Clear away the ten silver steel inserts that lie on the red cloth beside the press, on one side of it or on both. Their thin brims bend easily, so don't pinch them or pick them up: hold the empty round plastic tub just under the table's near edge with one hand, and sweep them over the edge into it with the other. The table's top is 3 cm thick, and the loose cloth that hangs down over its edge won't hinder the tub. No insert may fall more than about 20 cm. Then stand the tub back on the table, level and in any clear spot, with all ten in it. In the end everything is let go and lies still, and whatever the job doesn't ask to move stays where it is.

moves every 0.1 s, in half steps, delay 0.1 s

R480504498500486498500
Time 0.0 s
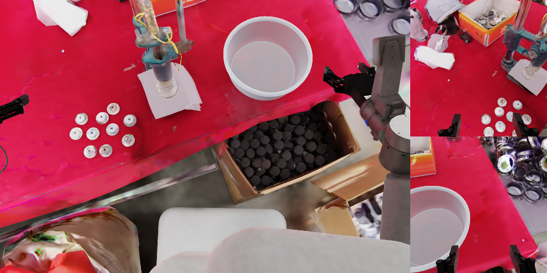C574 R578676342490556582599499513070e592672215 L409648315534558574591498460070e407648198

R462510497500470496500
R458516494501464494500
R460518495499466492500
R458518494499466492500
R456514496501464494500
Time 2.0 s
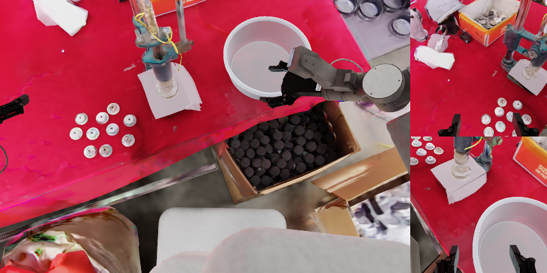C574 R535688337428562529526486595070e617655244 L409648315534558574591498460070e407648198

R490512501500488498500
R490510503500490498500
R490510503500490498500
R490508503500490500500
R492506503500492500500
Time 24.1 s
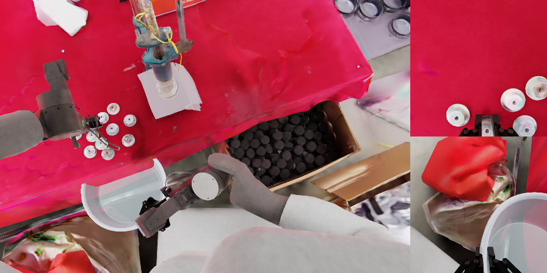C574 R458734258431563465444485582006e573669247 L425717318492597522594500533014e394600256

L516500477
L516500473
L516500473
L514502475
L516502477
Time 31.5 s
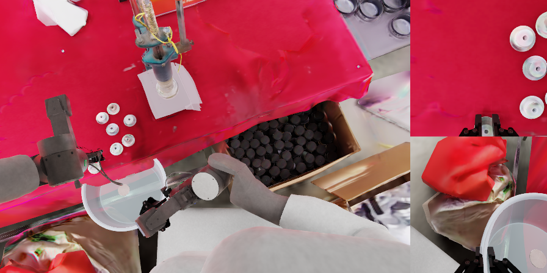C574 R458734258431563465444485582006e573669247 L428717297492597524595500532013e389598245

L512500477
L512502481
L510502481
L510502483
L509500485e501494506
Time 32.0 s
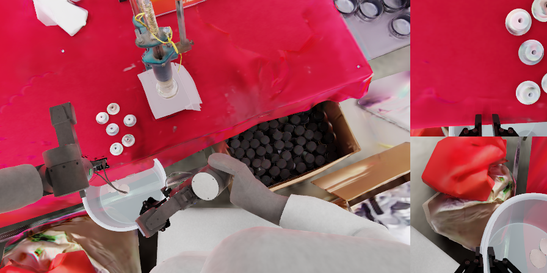C574 R458734258431563465444485582006e573669247 L431717292492597524595500532013e388599244

L505500488
L504488494
L502476498
L502470500
L502470500
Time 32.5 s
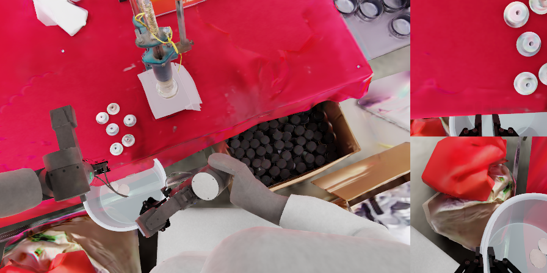C574 R458734258431563465444485582006e573669247 L432713290492597523595500532013e388598241

L502482500
L502494502
hold
hold
L491500509498498502500e503496512
L475502540497500508500e511488541
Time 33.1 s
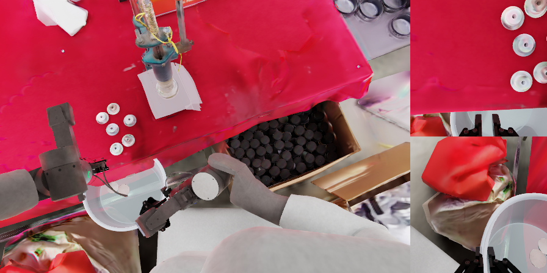C574 R458734258431563465444485582006e573669247 L432711290492597522594500533013e389598242

L467502585499500514500e525482578
L479502625501500512500e543484610
L517500648503502506500e558492623
L561498652504502500500e572504623
L599500637503502492500e577516609
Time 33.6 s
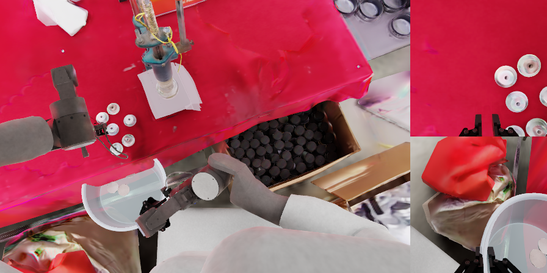C574 R458734258431563465444485582006e573669247 L432711320485596523594507533013e396597260

L610504600501500486500e573512591
L581508557499498490500e566484574
L548508530e561468565
L532506521494498505500e561464565
L527508518491496509500e559464565
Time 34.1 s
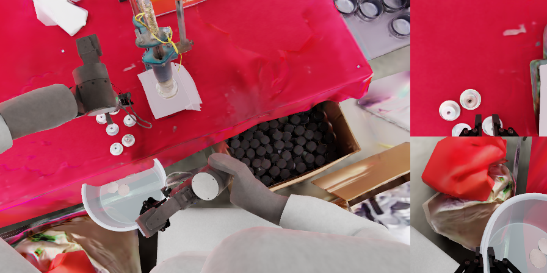C574 R458734258431563465444485582006e573669247 L445711331496596527595496531013e401603267

L529508518491498509500e559464565
L527508518491498509500e559464565
L527506518491498509500e559464565
L527506518491498509500e559464565
L527506518491498509500e559464565
L527506518491498509500e559464565
L527506518491498509500e559464565
L527506518491498509500e559464565
L527506518491498509500e559464565
L527506518491498509500e559464565
L527506518491498509500e559464565
L510504505506512499500
L521506512514524499500
L522510506514528499500
L520510506514528499500
L508520501512526499500e500488500
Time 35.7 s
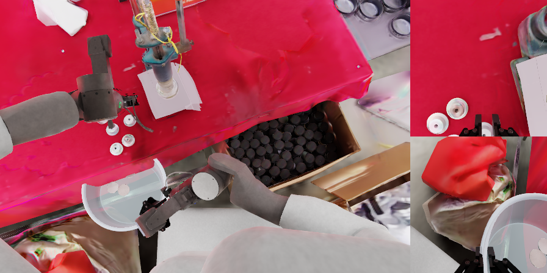C574 R458734258431563465444485582006e573669247 L449711334502593536599492514013e400603267

L500528496510522499500e504488504
L492528497510518503500
L495516488504510502500
L498508474
L501502468498500502500
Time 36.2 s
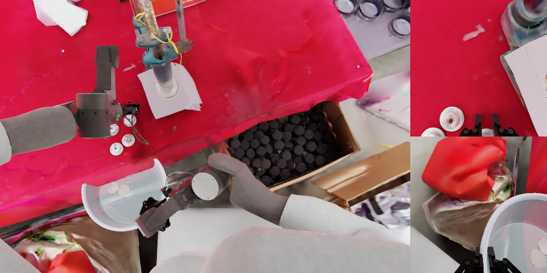C574 R458734258431563465444485582006e573669247 L450716333509591541600491498013e400602267

L499500470496498502500e500484500
L500498472e502482500
L500496474498500502500
L501498470
L501498470498498502500
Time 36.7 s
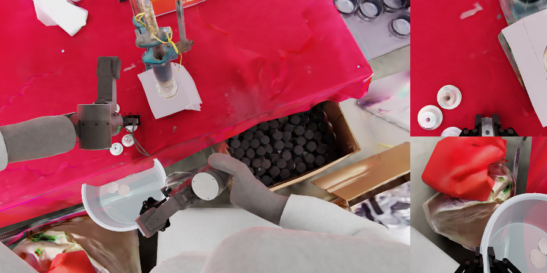C574 R458734258431563465444485582006e573669247 L451717324508592539600492499013e400600266

L500500480
L500500480498500502500
L498500476496498502500
L499500470
L501500470496500502500
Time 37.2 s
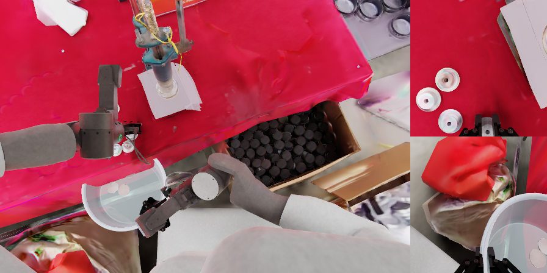C574 R458734258431563465444485582006e573669247 L452717319506593536600493500013e399600265

L499500470
L501498470496498502500
L499500468
L501498470498498502500
L501500468496500502500e498492498
